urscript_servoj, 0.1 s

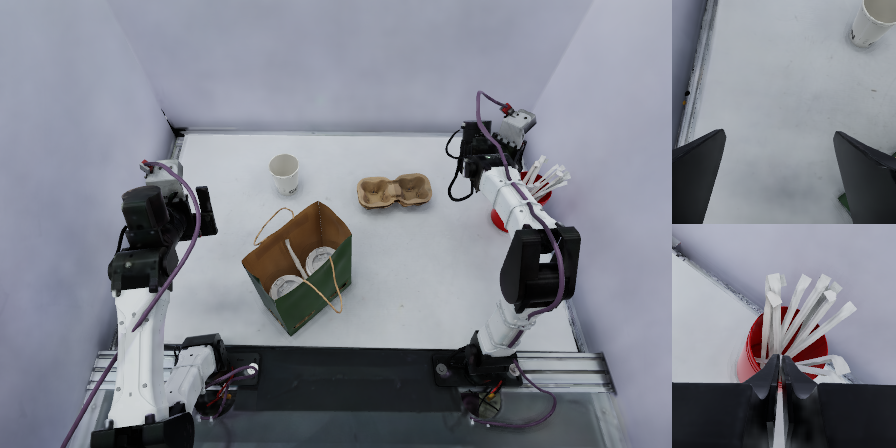R joints 4 101 83 -23 63 20, 433 -421 229, 41 -86 -30, -82 -49 29, 4. L joints 7 49 61 -43 1 0, 262 338 276, 86 10 -51, 12 -99 0, 91. Camera -177 19 965, 52 1 -86, 0 -100 -1
servoj([0.0736, 1.7622, 1.4468, -0.4017, 1.1025, 0.3406]) # right
rq_move(243) # right
servoj([0.1213, 0.8476, 1.0610, -0.7470, 0.0157, -0.0020]) # left
rq_move(3) # left

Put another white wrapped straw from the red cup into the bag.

servoj([0.0746, 1.7636, 1.5352, -0.5199, 1.0849, 0.3872]) # right
rq_move(248) # right
rq_move(0) # left
